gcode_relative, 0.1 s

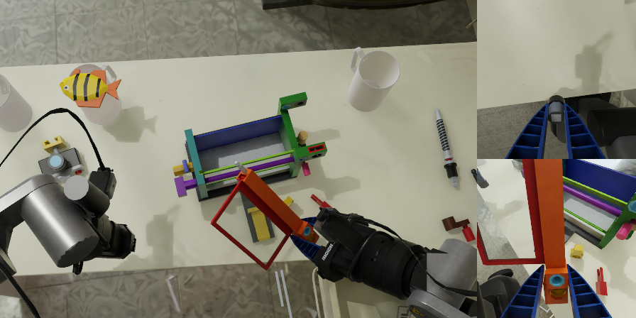R 306 -81 86, 38 67 -64, 84 -54 -6, 31. L 271 260 80, 0 -10 -100, 0 -100 10, 20. Camera 138 31 1125, 28 1 -96, 2 -100 0

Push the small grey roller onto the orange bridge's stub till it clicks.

T1 G91 G1 X2.4 Y0.0 Z4.3 A-1.7 B0.1 C4.7 S11.5
T2 G91 G1 X4.8 Y-16.2 Z18.4 A-4.9 B-0.5 C0.1 S4.9
